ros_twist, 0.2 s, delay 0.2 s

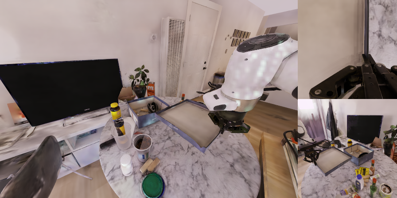R 331 99 219, 0 -31 -95, -99 13 -5, 3. Camera 331 530 531, 65 -61 -44, -70 -72 -3

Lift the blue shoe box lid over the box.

twist: {linear: {x: 0.276, y: -0.012, z: -0.003}, angular: {x: 0.02, y: 0.01, z: -0.08}}
gripper: {position: 0.000}
